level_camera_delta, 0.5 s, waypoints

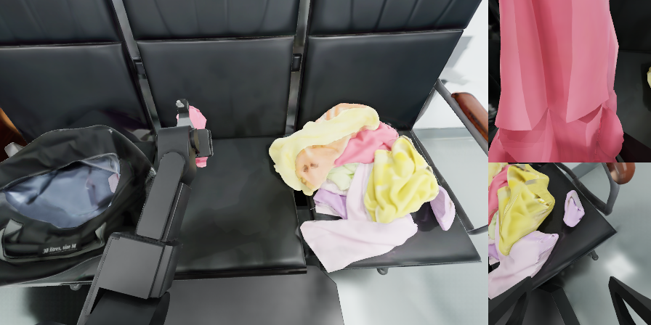R 527 461 2, 19 73 65, 85 20 -48, 82. L -139 496 347, -3 85 52, 99 -4 11, 62. Base. Camera 695, 0 86 51, 100 0 0

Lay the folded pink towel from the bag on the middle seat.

R499500500500499501501 L540620490464502500461 B499500500
